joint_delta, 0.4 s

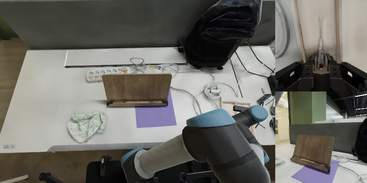R joints -250 -55 103 -144 -93 -54, 330 -551 39, -2 -12 -99, -27 -96 12, 22. Camera 152 40 1021, 41 -2 -91, -4 -100 0

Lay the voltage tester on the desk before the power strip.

R500508500492501499501
